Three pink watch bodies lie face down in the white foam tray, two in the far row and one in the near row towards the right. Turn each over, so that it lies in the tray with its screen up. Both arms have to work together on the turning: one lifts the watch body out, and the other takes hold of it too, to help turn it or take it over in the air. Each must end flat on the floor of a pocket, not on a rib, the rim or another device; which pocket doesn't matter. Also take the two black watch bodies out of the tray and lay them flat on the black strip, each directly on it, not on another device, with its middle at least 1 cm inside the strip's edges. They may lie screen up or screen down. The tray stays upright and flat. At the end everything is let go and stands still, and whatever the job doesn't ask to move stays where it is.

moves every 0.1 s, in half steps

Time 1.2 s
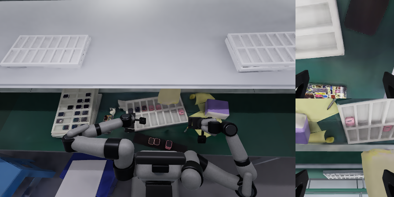C558 R569725346500584554400500501089e608714258 L462767355499600501500501400089e407680302

Re500500500
R499504504498502503500e500500503
R502504511497506508500e502502507
R504504518496508512500e503502510
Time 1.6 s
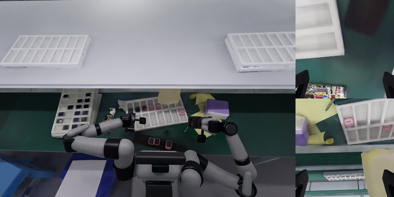C558 R569725347498585553400496503089e609714259 L462767355499600501500501400089e407680302

R505504524496512515500e503502512
R503506530496514519500e505504516
R503506532494516521500e506504519
R507506538493518522500e506504522
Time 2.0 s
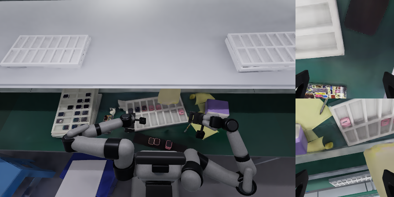C558 R570727353492587549402483514089e610715262 L462767355499600501500501400089e407680302

R508508543492520524500e506504525
R505512546491522526500e507504528
R504512548491522526500e507502528
R506516549488524526500e506502529
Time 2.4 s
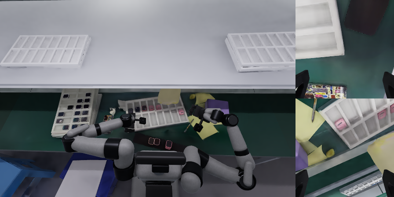C558 R571730362482588544411467531089e611716267 L462767355499600501500501400089e407680302

R506520549487526528500e507502530
R504524551485526526500e504500531
R502528551484526525500e506498532
R501532548483526522500e505498534
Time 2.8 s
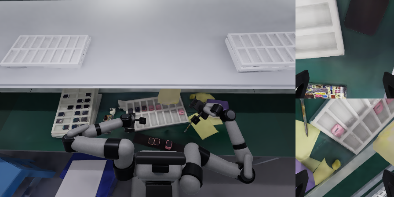C558 R572737372473589536426457551089e612716274 L462767355499600501500501400089e407680302

R498534546484526521500e503498532
R496540542482528521500e502496531
R495544536480528517500e502494531
R495548534479526514500e502492531
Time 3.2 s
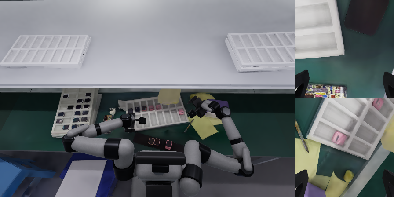C558 R571747379466590528444457571089e613715280 L462767355499600501500501400089e407680302

R492550527479524512500e502492531
R492552521478524509500e500490530
R491552516480524507500e500490527
R491554508479522504500e498488526
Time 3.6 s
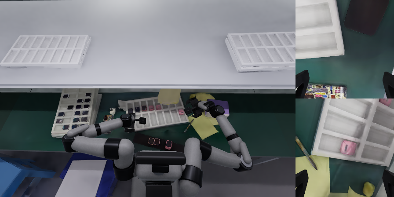C558 R568760382464592518460468586089e613713286 L462767355499600501500501400089e407680302

R492554501480520500500e498488523
R492552497481520498500e498488523
R492548494482518497500e497488520
R496548489482516494500e496488519
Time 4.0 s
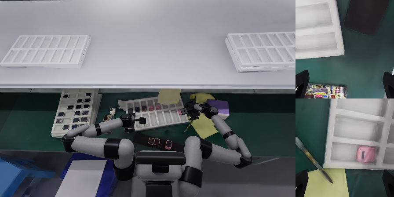C558 R567772380467594508472483595089e612711290 L462767355499600501500501400089e407680302

R496542485485514494500e497488518
R499538484488512493500e498488513
R500536483488510493500e498488513
R503532482488510493500e497490510
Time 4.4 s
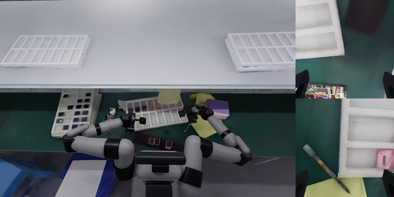C558 R566781375471596499480495598089e612709292 L462767355499600501500501400089e407680302

R502522487492508494500e498492509
R503516490495506494500e498492506
R502514491496504495500e499494504
R502508497e499496502
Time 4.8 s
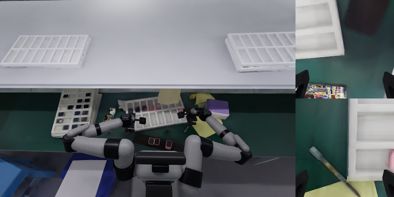C558 R566784373474596496483500599089e611707294 L462767355499600501500501400089e407680302

Re499500502
hold
hold
hold
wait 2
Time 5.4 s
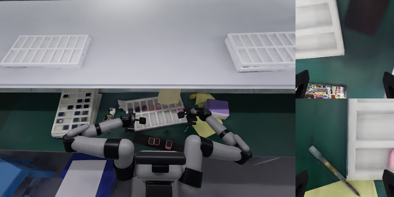C558 R566784373474597496484499599089e611708294 L462767355499600501500501400089e407681302

hold
R494510515500500500471 L502510517500500497471
R486516532500498500471 L503520532498498493471
R480532553499498502483 L498536566497494490484
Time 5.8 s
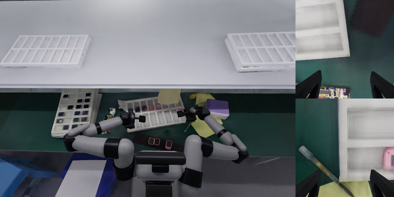C558 R566786377475597498485498599059e609711295 L462768358500600501501501400058e407682303

R476542572 L495548586498494489500
R476540575 L492552601500492487500
R471530568 L494552601498492486500
R479516552 L495552604497492488500e534554551
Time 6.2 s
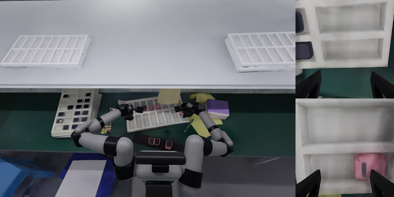C558 R563795392475597498485498599059e599723306 L458779381508600502508501400059e411693312

R486510535 L494552605497494488500
R493512512496498499500 L498542596500494487500
R503516500e493494512 L500536587501494488500
R499510494e501490506 L502532557499496492500
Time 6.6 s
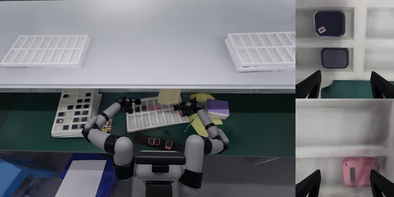C558 R563798395476597496484500599059e595725310 L455787400515599502513500401059e419702321

L498524539
R499496502 L501522518
L501526508
L500530500
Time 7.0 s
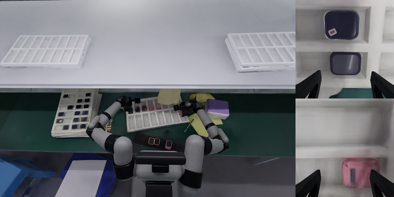C558 R563798395475597496484500599059e595724311 L455791403517599501513499401059e422706323

L499530502500498500500
L499514504
L502504504
L502498504
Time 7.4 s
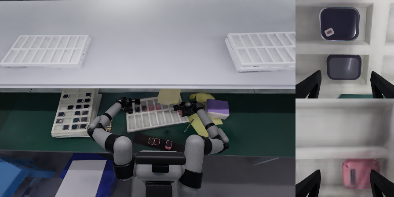C558 R562798395475597496484500599059e595724311 L455794403517599501514499401059e423708324

L501498506
L499498504
L501498506
hold
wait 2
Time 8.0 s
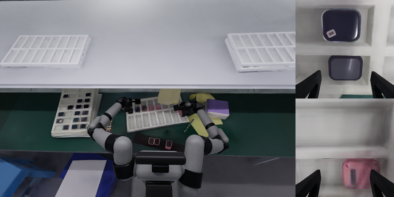C558 R562798395475597496484500599059e595724311 L455794403517599502514499401059e423708324

hold
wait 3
R500502510506500502523 L498514499
R500504520513502502523 L497528500
R499506524516502502514 L498536499
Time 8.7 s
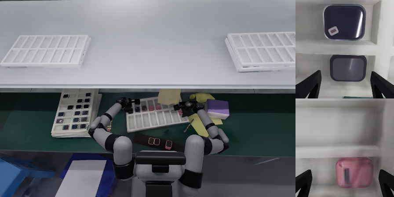C558 R562798397474596501484494599081e595724310 L454797404516599502514500401059e424710324

R501506526516502502500 L502534497
R502506527516500502500 L503528500
R501506526514500501500 L500526500
R496510515507500500500 L500516497
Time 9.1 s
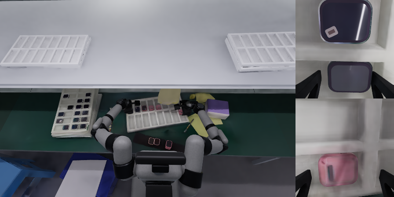C558 R563799402472595511485484598082e594726310 L454802404516599502514500401059e426713325

R495512506 L502506497
R500516503 L504502495
R500514503 L502502497
R500510503501500498484 L504502495
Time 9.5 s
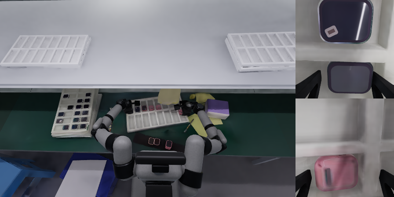C558 R563801403472595511485484598078e593727311 L454802404516599502514500401059e426713325

R498504503501500498484 L504502495
R497502500500500500490 L502502497
R498504499500500500495
R498504499500500500495
R498502499500500500495
R496496502491500498505
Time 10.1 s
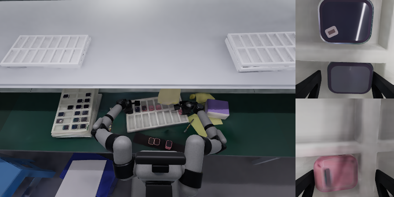C558 R563801403472595511485484598071e593727311 L454802404516599502514500401059e426713325

R492490504485498496500
R491488506481498496500
R491486506480498497500
R491486506478498496500
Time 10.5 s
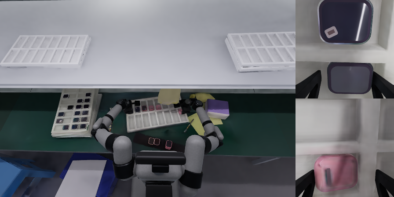C558 R563800403474597498485498599071e589725317 L454802404516599502514500401059e426713325

R494486505478498496500
R496490502480500497500
R501492498482500497500
R500494497488498499514e488476523
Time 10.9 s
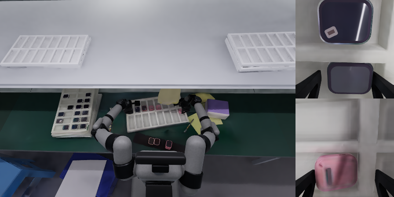C558 R563799403477596485485511598072e584723323 L454802404516599502514500401059e426713325

R498496499496498499512e495482514
R499496502500500500508
R498494503
R499494502
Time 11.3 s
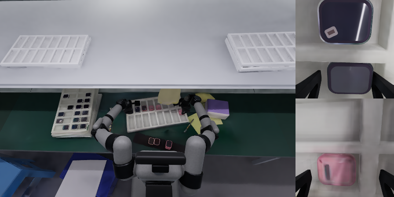C558 R563799403477596484485513598081e584721324 L454802404516599502514500401059e426713325

R500494503
R505502496504502501500
R507506490507502500500
R507506488509500502500
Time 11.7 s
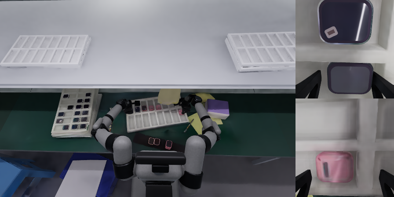C558 R563798403476596489485508599081e586721322 L454802404516599502514500401059e426713325

R504506488509500502500
R499498494512500501500e523490482
R496494499513500502500e521488486
R498496499507500500500
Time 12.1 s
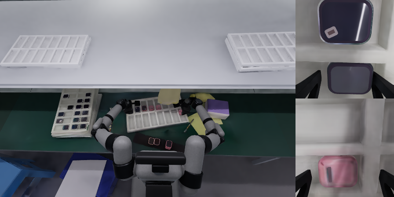C558 R563798402475597496485501599081e590720318 L454802404516599502514500401059e426713325

hold
hold
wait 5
R505502484
R508506466
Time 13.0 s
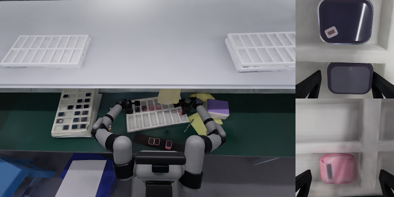C558 R563797401475597498485499599081e592720317 L454802404516599502514500401059e426713325

R504508458
R498512456
R491510478
R492512497
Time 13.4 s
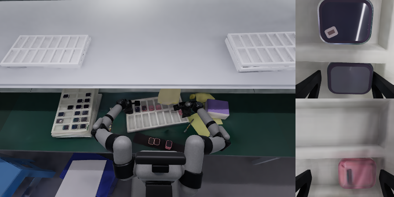C558 R562798395475597497485499599081e596719313 L454802404516599502514500401059e426713325

R497510510
R497504518
R499502512
R502504507
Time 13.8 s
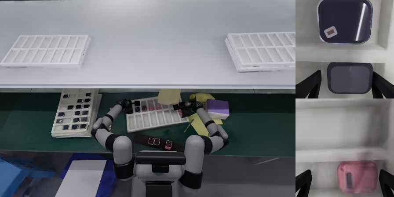C558 R562800397475597496486501599081e594720314 L454802404516599502514500401059e426713325

R502504501502500501473
R502504501502500501473
R500504500500498500484
R500506497
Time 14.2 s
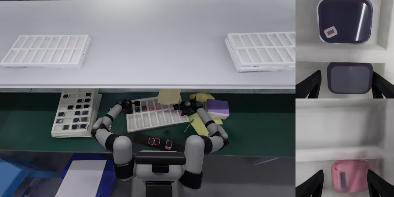C558 R562800397474597497486499599052e594720314 L454802404516599502514500401059e426713325

R503496500498500499510
R502488501498500499509
R502490501498500499506
R500494500
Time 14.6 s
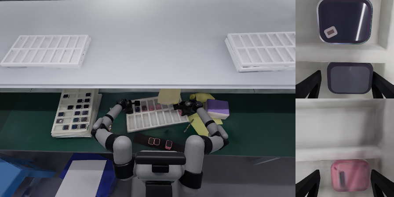C558 R562799398474597497486499599061e594720314 L454802404516599502514500401059e426713325

hold
hold
hold
hold
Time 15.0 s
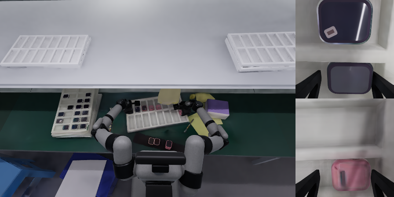C558 R562799397475597496486500599061e594720315 L454802404516599502514500401059e426713325

hold
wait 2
R492504504500496500500
R483508510502494501500
R487512508
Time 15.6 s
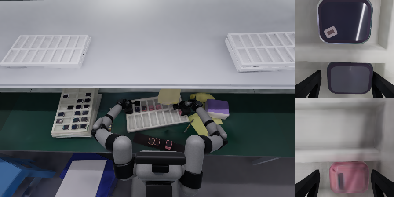C558 R561799398474597496484500599061e593720315 L454802404516599502514500401059e426713325

R493516502
R504518501
R504518501
R500510503
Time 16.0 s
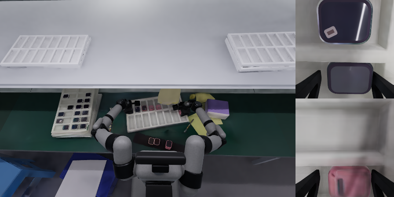C558 R561802398475597495483501599061e592721316 L454802404516599502514500401059e426713325

R498506503
R499502504
R501502506
R501502506
R501502506
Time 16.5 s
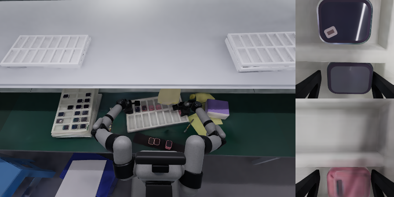C558 R561802398475597496483500599061e592722316 L454802404516599502514500401059e426713325

hold
hold
hold
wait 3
L500500500500498500460
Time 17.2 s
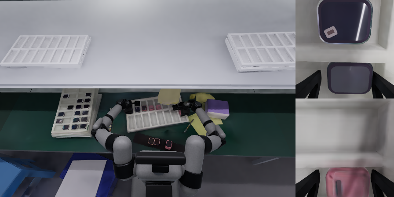C558 R561802398475597496483500599061e592722316 L454802404516599502514500401054e426713325

L500500500500498500460
L500502500500500500460
L501502498500500500460
L500500500500500500460
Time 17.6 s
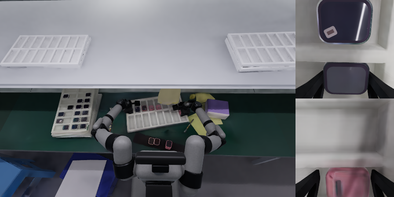C558 R561802398475597496483500599061e592722316 L454803404516599502514500401049e426713325

L496486499
L491474498
R500500500498500499460 L488454499500498503490
R498500499498500499460 L484440501
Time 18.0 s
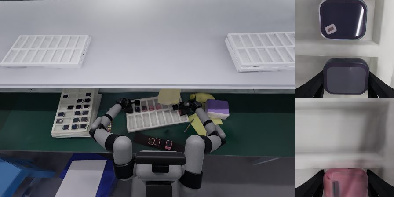C558 R561802398475597496483499599050e592722316 L454797404517599502515500401049e423710323

R500500497498500499460 L500444470502506501490
R498500496500500500460 L511456436502512501490
R508496483498502499460 L522480397499520502490
R514492468 L521492378498522503490
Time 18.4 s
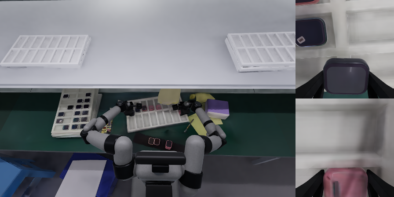C558 R561801398475597497483499599049e593721315 L460790389517599500503500400049e415702317

R518490459 L524494375500524503490
R515488456 L526492379502524504490
R510470460 L524492381502524504490
R509454462 L524492381502524504490
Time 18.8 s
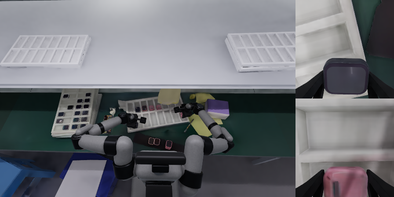C558 R563796390475597496484500599049e600716309 L468790363516599496484499401049e409695308

R506450442 L516502389502516501490
R503452422498502499490 L509512394502510501490
R473456420496504522490 L500514427
R446460425494508545490 L499514444499502502490
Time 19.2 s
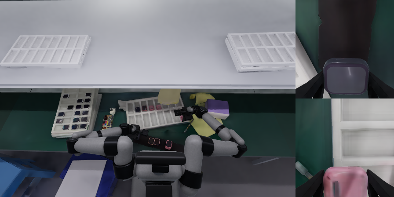C558 R558786377464593496485499599049e608707301 L471792343516599494477498403049e406692302

R426462445493508560490 L499516482
R419460464495508564490 L498520499
R416462475495510566490 L498526503
R420466473492510567490 L498526503
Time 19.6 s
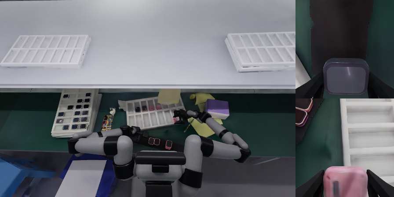C558 R540777369426568495491496599049e610708295 L471795342516599495477498403049e407694302

R424466475492510567490 L498516503e506498509
R417460478494510568490 L498506503e505490506
R411458476493508570490 L498498506
R416458475493508570490 L501496508
